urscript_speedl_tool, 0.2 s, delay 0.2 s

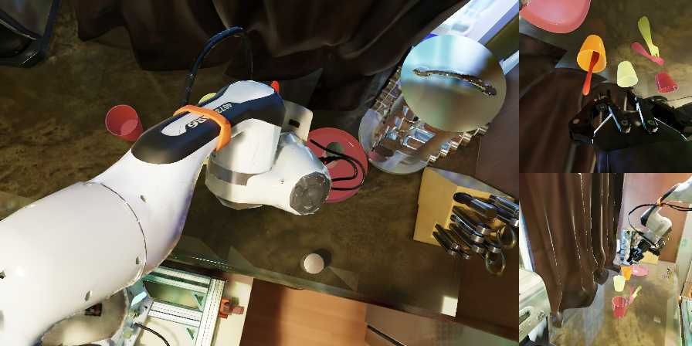R -22 851 296, -28 75 60, -91 0 -43, 42. Camera 1024, 0 98 20, 100 0 0

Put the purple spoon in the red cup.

speedl(in_tool([-0.026, 0.110, 0.050, -0.27, 0.48, -0.49]), a=5)
rq_move(134)
